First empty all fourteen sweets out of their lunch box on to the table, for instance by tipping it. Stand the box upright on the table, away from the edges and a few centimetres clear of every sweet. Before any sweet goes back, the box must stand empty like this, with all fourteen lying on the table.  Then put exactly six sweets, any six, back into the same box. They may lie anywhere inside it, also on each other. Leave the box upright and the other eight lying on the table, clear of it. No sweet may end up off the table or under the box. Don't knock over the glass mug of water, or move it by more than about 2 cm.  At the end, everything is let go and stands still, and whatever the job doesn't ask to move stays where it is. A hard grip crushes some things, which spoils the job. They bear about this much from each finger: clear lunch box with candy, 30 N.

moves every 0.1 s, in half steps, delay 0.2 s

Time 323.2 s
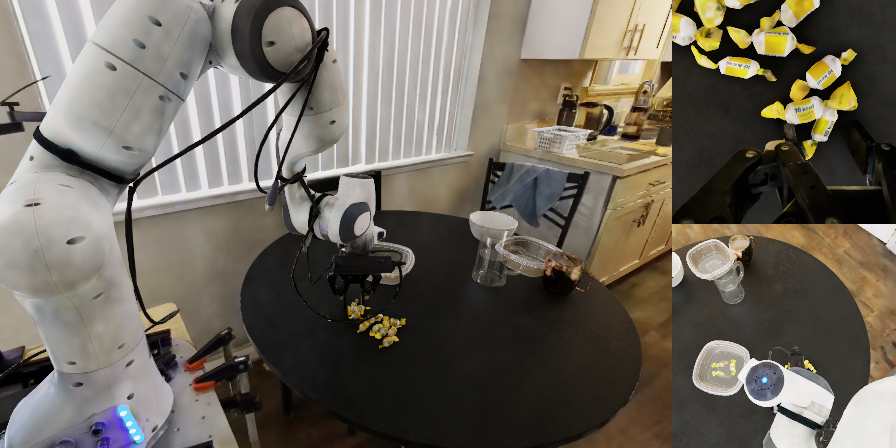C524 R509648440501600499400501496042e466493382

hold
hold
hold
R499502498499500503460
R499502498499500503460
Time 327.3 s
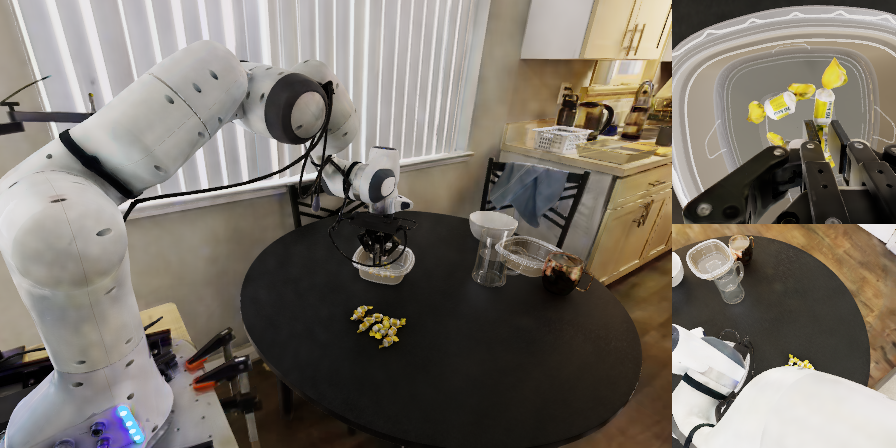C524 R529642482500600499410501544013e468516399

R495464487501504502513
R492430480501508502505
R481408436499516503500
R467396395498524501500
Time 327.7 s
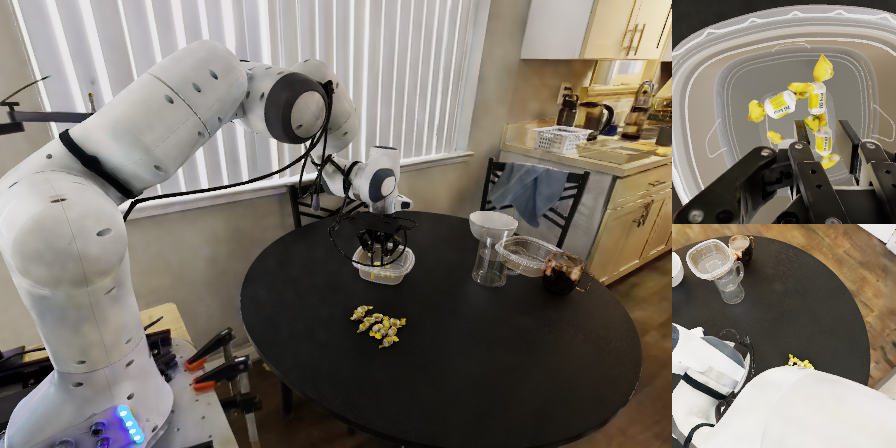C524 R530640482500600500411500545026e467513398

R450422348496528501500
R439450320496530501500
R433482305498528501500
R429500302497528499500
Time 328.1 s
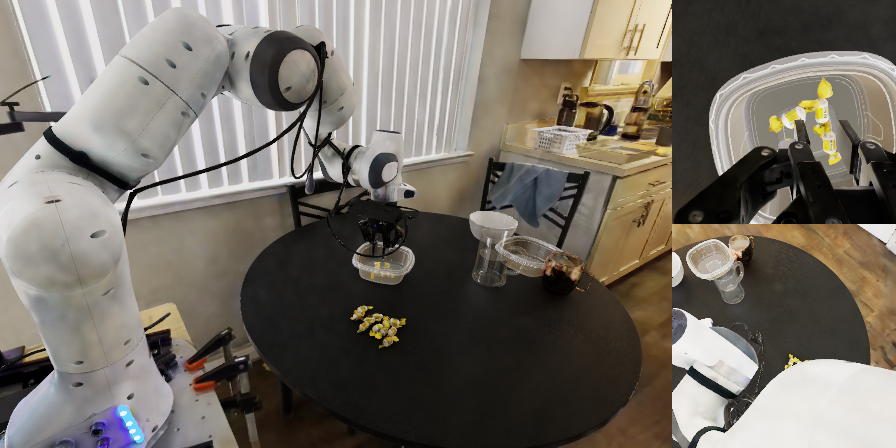C524 R528629471499600500415500552026e465502392

R429518307499528498500
R431530317499528498500
R434538330501528497500
R439542341501526497500
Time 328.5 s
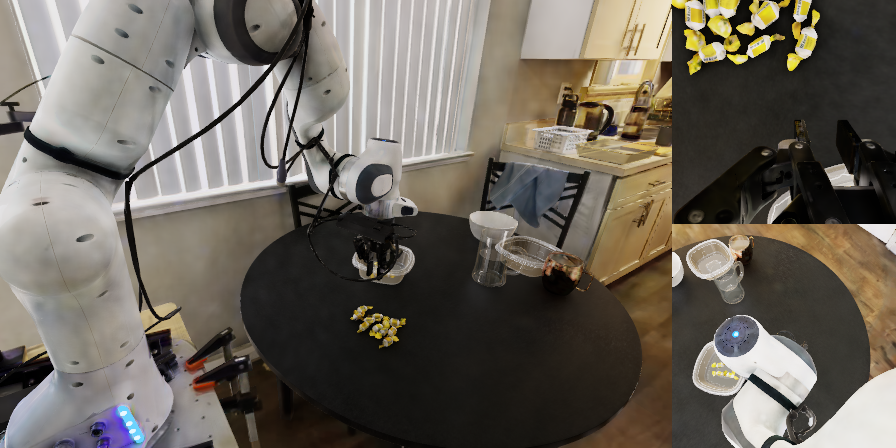C524 R520632440498600498423500564026e461488380

R449534372501522497500
R460526400501518497500
R471522443501512497500
R479522474501508497500
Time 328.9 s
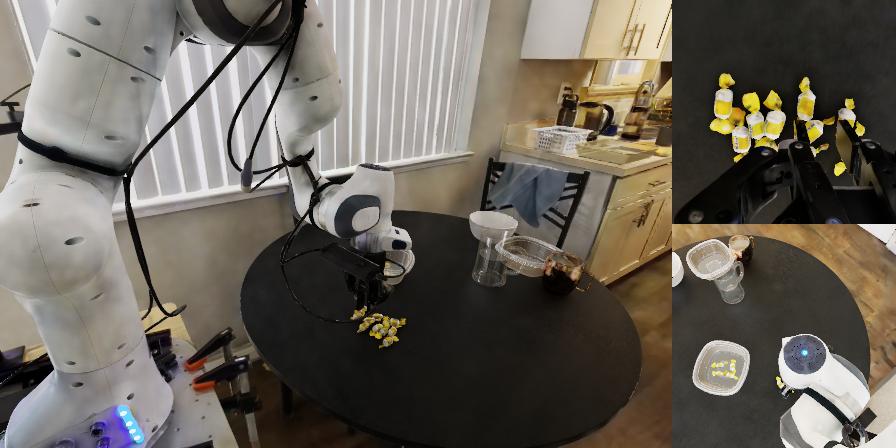C524 R514639419498600498430500572026e460484375

R485524495501506497500
R491528504
R493530505
R493532505
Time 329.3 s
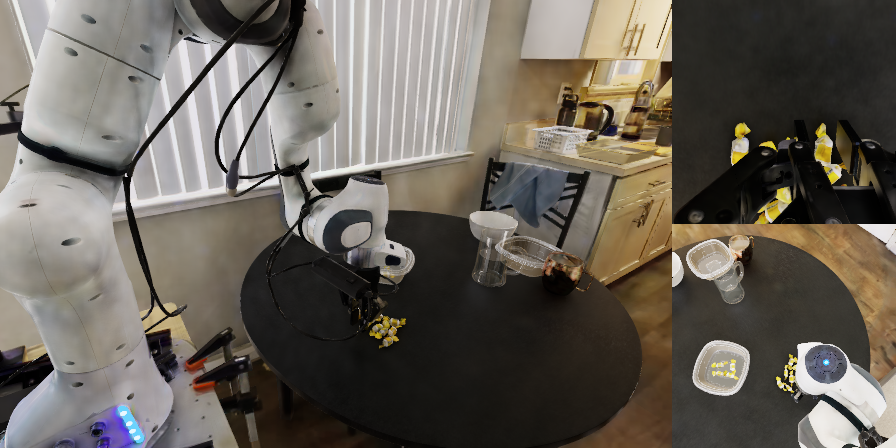C524 R510643412498600499433500574026e460484374

R496526506
R497520508
R506514515
R513508523
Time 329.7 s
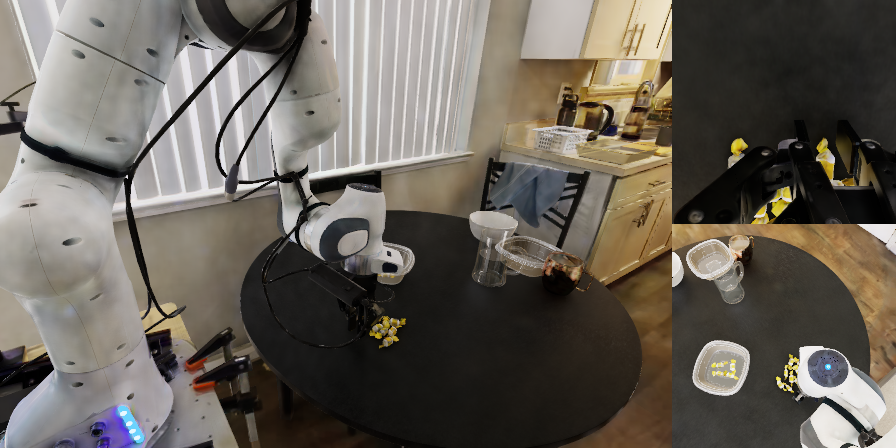C524 R509646411498600499434500575026e462485375

R520506529
R526506533
R525506529
R518508523
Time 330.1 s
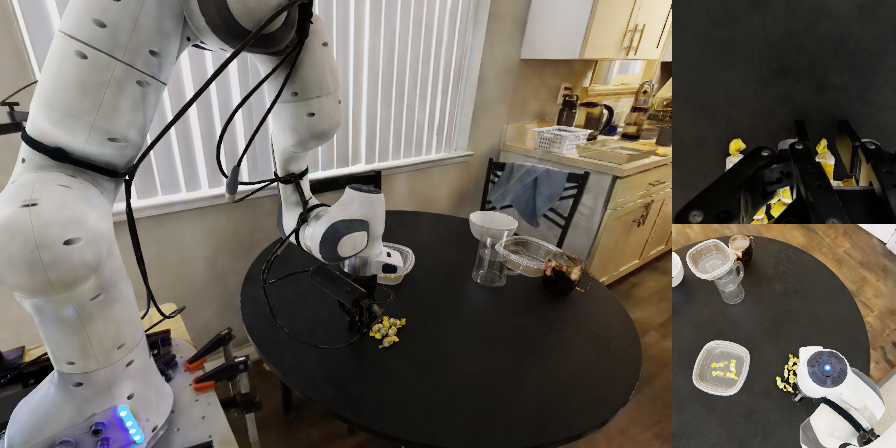C524 R510646413499600499434500575026e462486375

R511510517
R509510516
R508510514
R507508512
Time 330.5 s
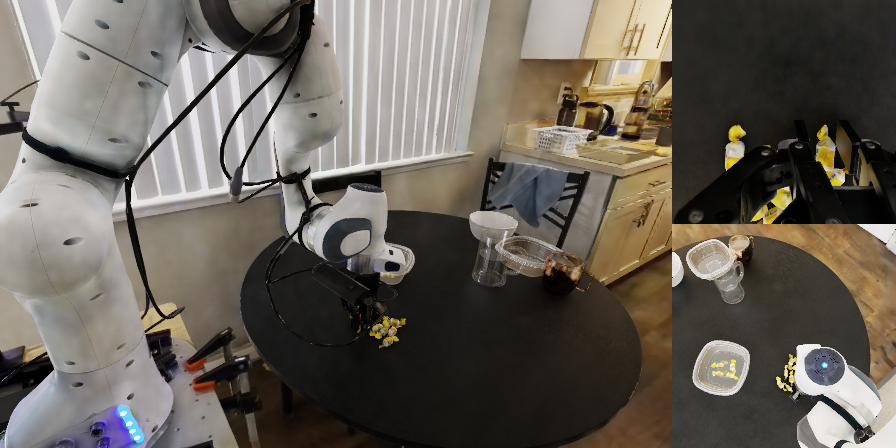C524 R511646414499600500434500575026e462487376

R505506507
R503502503
hold
hold
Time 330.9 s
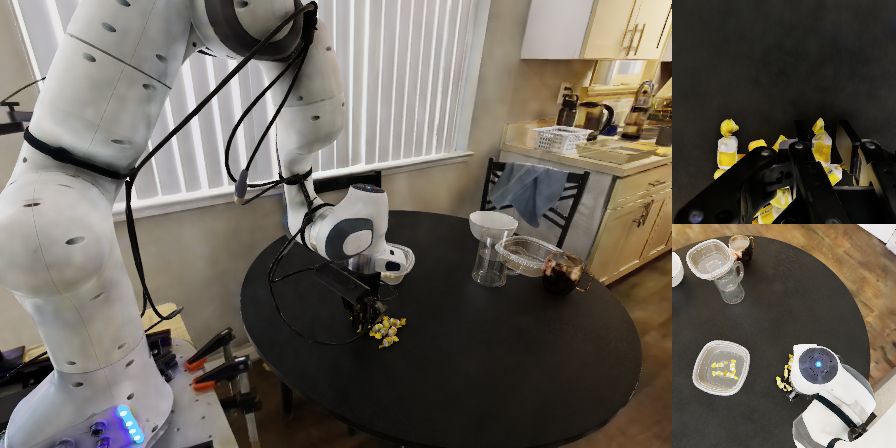C524 R512648416499600499434500575026e463488377

R500498496
R499498496
hold
hold
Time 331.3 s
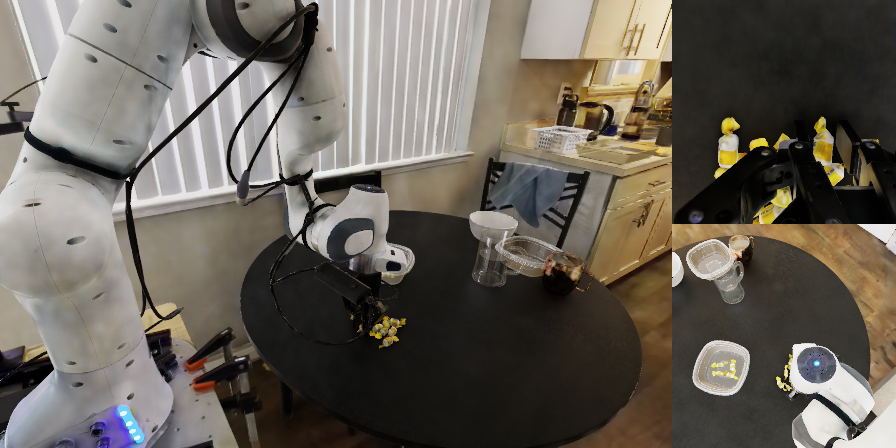C524 R512648416499600499434500575026e463488377

hold
hold
hold
R497498499500500500474
R497498499500500500474
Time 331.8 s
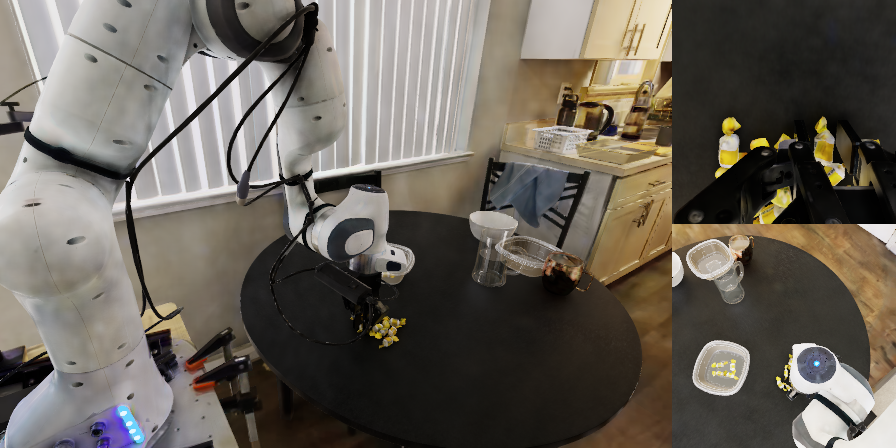C524 R512648416499600499434501575026e463488377

R497498499500500500476
R497498499500500500487
R498466501500500500488
R500434504500500500488
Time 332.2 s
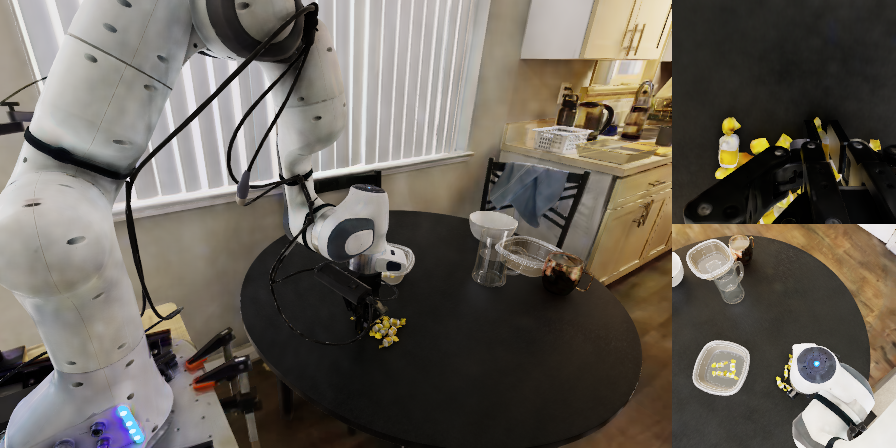C524 R512648416499600499434501575012e463487377

R512412547
R522400588
R532404627
R539414652
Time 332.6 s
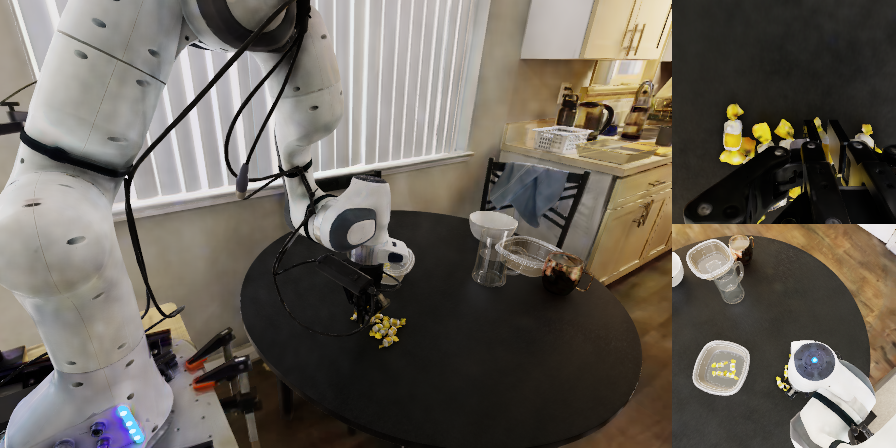C524 R513641418499600498434501575012e460485376

R542438664503502501490
R546456669
R550484674503504503490
R556508678504504505490
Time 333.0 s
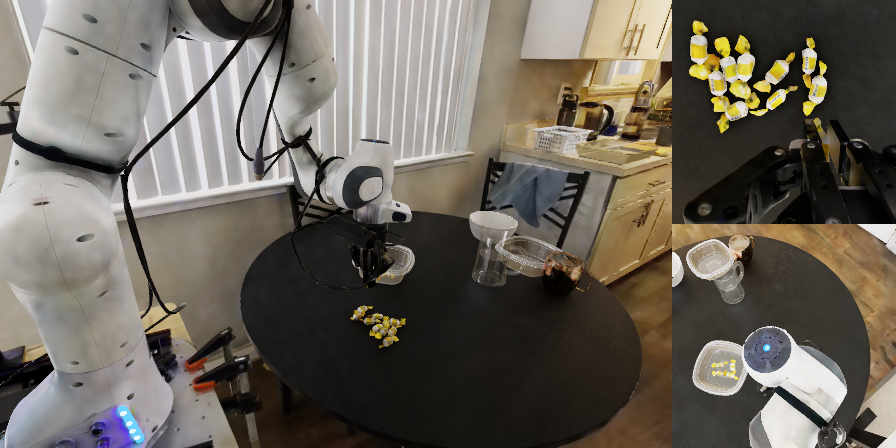C524 R519625440501600498433503575012e456484380

R557526680502504506490
R558538682502504506490
R550568652502504506490
R543596623504502505490
